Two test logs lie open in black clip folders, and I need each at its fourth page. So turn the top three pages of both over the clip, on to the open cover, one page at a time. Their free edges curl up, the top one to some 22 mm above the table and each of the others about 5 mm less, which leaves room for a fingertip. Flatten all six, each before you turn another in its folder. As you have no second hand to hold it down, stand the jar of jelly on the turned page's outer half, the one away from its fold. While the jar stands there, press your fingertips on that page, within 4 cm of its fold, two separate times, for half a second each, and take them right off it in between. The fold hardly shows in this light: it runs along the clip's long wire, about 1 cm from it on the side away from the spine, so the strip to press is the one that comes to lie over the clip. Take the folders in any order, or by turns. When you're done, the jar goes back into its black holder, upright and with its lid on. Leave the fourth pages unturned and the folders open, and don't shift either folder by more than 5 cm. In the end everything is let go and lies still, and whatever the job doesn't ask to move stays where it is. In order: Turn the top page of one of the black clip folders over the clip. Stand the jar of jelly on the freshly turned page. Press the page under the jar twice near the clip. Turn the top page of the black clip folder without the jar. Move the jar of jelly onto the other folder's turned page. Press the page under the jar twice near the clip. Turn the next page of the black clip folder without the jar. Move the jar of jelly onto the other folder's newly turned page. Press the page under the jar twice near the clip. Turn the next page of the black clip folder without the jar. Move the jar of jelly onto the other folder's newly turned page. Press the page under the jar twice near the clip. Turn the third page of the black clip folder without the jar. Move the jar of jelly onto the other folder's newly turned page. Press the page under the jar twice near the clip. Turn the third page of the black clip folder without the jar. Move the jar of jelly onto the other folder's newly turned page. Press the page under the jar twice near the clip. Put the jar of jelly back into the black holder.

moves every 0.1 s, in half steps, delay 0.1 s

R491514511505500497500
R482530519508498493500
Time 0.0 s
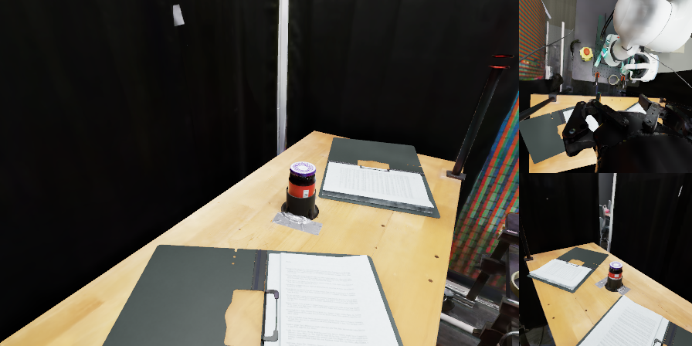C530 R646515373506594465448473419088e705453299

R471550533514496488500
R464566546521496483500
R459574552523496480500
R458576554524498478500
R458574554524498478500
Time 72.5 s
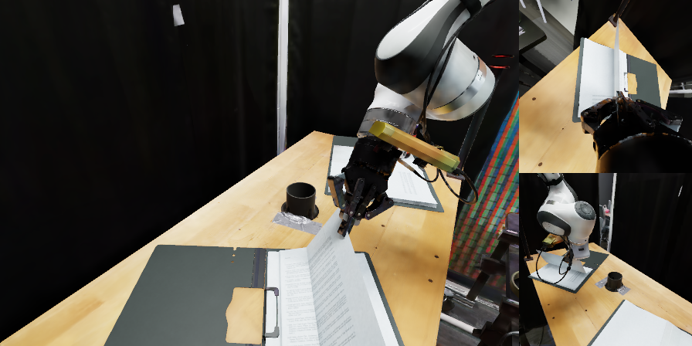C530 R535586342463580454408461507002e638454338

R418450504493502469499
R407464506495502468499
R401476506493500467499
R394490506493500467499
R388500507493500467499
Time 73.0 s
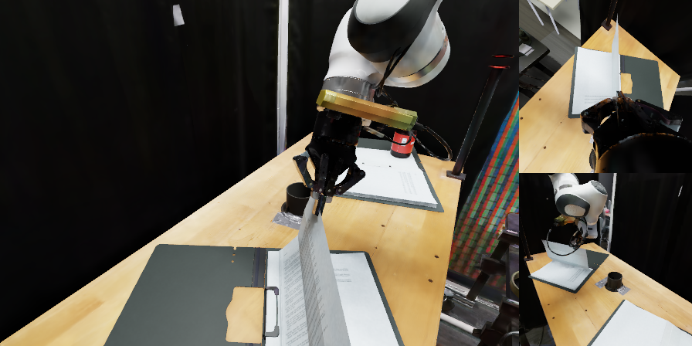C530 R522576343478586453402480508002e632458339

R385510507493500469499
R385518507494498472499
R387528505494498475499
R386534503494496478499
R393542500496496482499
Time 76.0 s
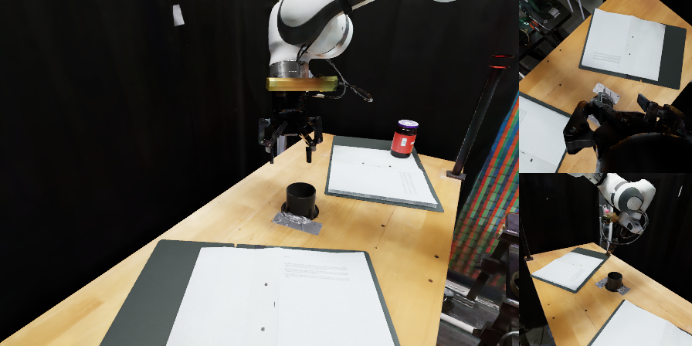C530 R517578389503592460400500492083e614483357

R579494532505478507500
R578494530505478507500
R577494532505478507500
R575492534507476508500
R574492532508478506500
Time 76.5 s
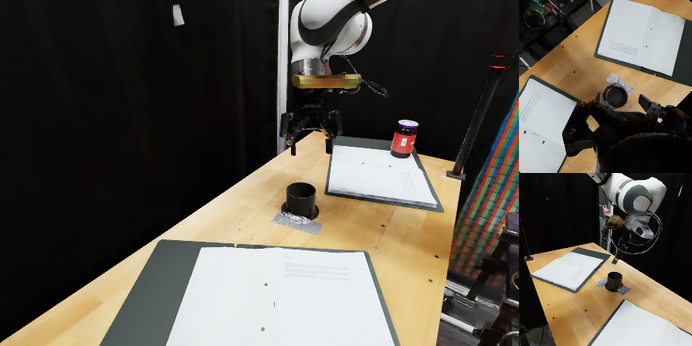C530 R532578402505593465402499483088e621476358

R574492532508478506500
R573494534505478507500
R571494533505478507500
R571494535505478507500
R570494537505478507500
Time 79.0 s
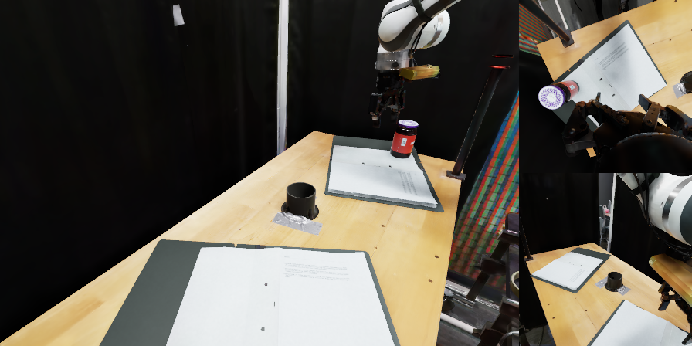C530 R601580459505599488417498444088e644467368

R556502552506476505500
R555502550506478505500
R554504555506478505500
R553506559506478505500
R549506561506478505500
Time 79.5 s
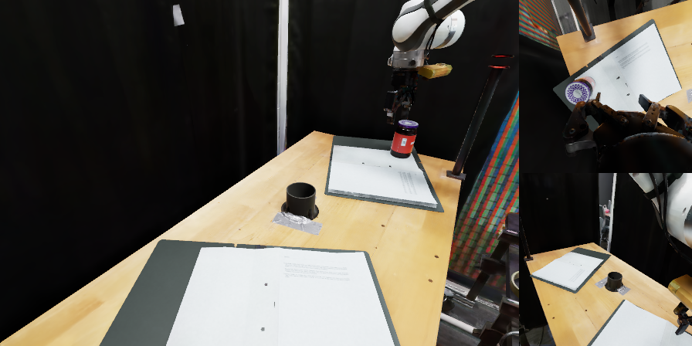C530 R616580470504600493422498438088e648467370

R546504564506478505500
R538504562506478505500
R528504558506480505500
R519504550506480505500
R504502536505484504500
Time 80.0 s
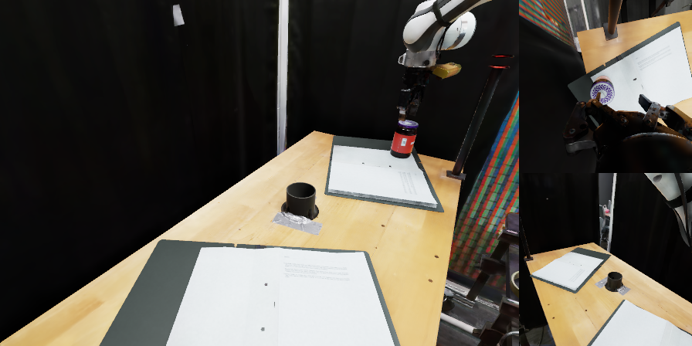C530 R628581479503600497427500432088e652469374

R498502532502484504500
R495500529502486504500
R495500526502486504500
R494500523502488504500
R494500523502488504500
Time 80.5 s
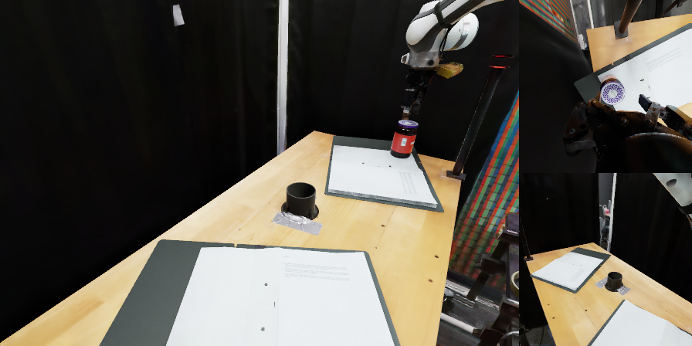C530 R633581484502600498429501429088e653471376

R493500522502488504500
R493500522502488504500
R490502520502488504500
R485502516502490504500
R482500514502490504500
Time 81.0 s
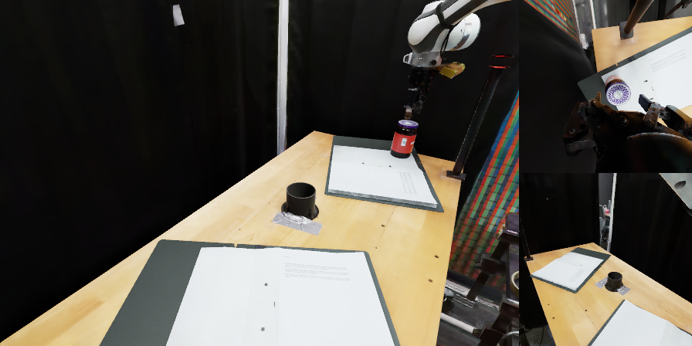C530 R635582486502600499430501428088e654472377

R477500513501490506500
R477500510501490506500
R477500510501490506500
R479500507502492504500
R483500505
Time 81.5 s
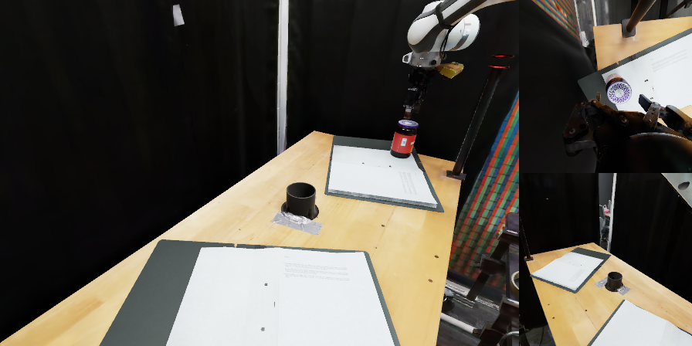C530 R635582487501600500432500426088e654472378

R489500501
R494500501
hold
hold
R504500501
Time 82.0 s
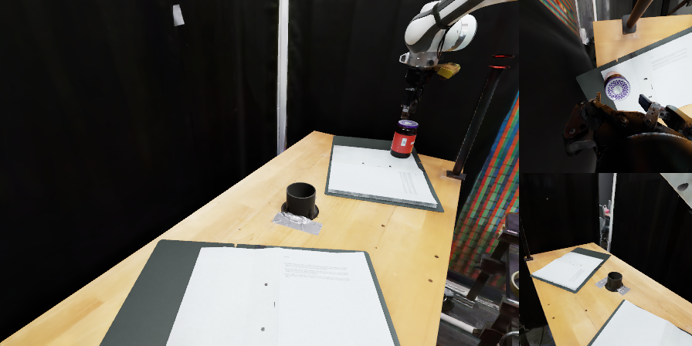C530 R632582488500600500434500425088e653473378

hold
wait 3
R500518497
R501536498
R502554497
R504562495
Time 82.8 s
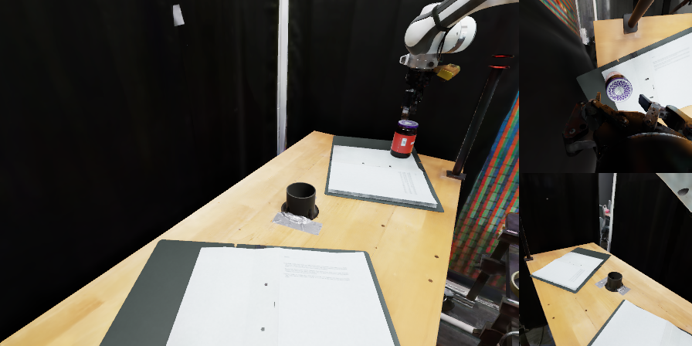C530 R633584488500600501434501425088e653474379

R505558494
R503540492
R502530491
R502522491
R502520491
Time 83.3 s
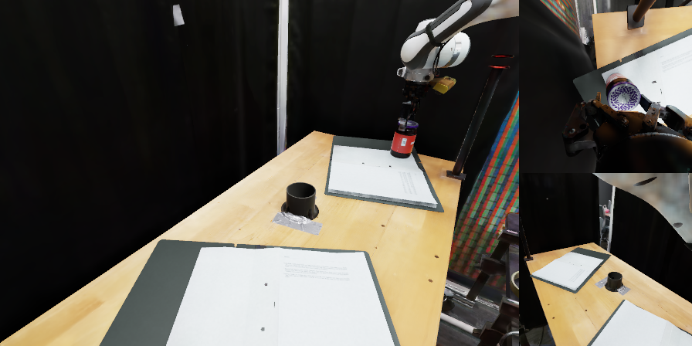C530 R633593489501600500434501425088e651478382

R502516491
R502516491
R500516490
R500518490
R500520490
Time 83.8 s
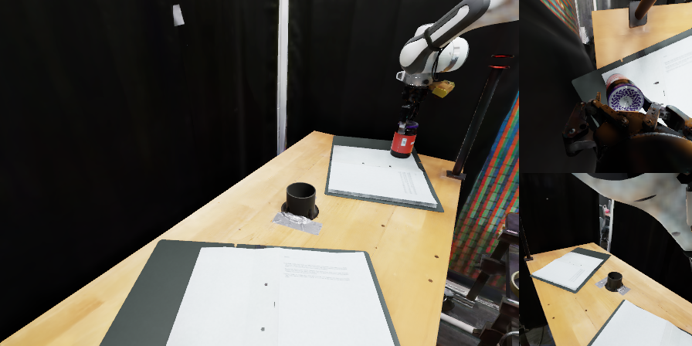C530 R634596489501600501434501425088e651479382

R500514490
R500510490
R499504492499500502460
R499500492499500502460
R499500492499500502460
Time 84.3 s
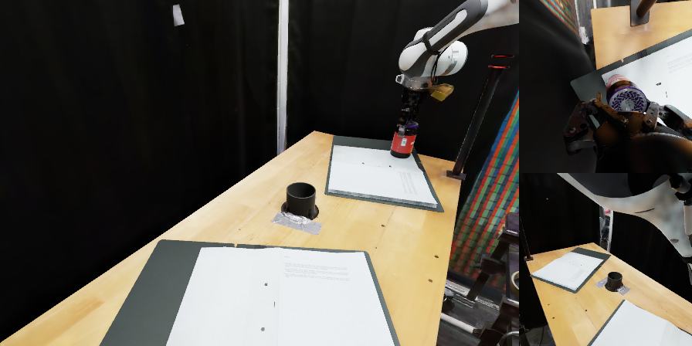C530 R634599488501600500434501425080e651480383

R503498492499500502460
R508500493499500502460
R508500493499500502460
R508500493499500502460
R508500493
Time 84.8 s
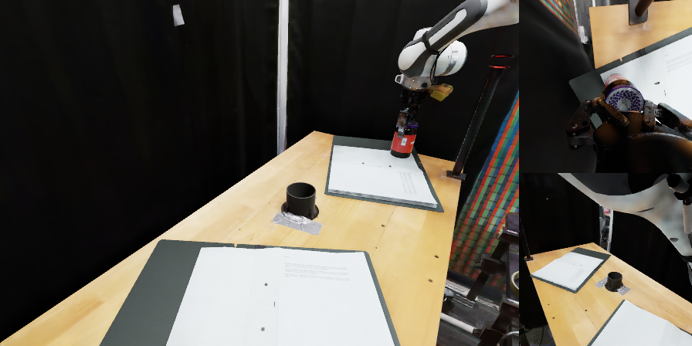C530 R633599488500600500434500425071e651480383

R508500493
R508500493
R508500493
R507500495
R505500494
R505500494
R505500494
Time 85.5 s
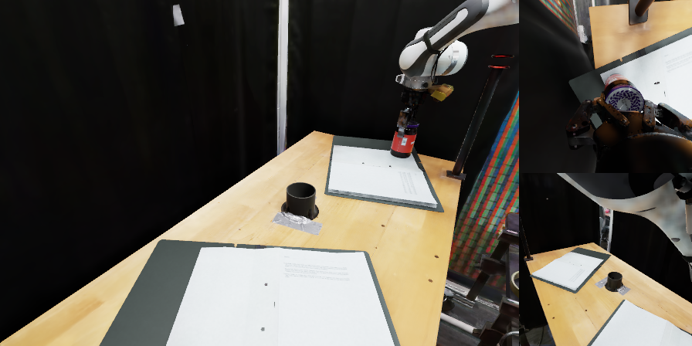C530 R633599488499600500434500425071e652480383

R505500494
R505500494
R505500494
R505500494
R505500494
R505500494
R505500494
R504500495
